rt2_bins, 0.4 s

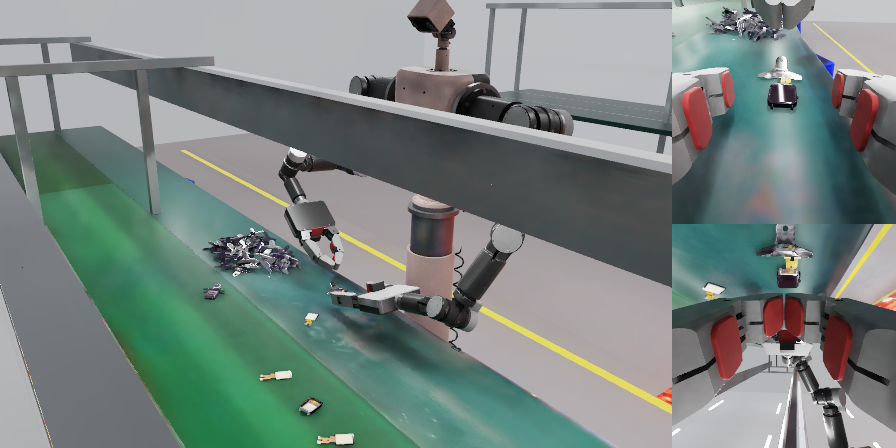R 317 -73 83, -2 85 -53, -100 -2 2, 10. L 307 27 37, 5 -95 -32, -100 -5 -1, 106. Base. Camera 1095 1452 855, -43 -84 -34, -89 46 0

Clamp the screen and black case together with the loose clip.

0 128 128 128 128 128 128 232 129 126 128 128 127 127 1 128 128 128
